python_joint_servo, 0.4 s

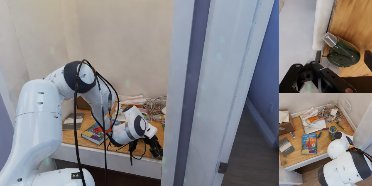R joints 49 46 -42 -123 -10 169 87, 615 0 14, 28 -44 -85, 85 53 0, 76. Camera -78 -345 761, 74 52 -43, 58 -82 0
arm.servo_j([0.857, 0.811, -0.731, -2.148, -0.175, 2.946, 1.518])
arm.gripper.move(0.076)

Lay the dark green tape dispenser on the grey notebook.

arm.gripper.move(0.033)
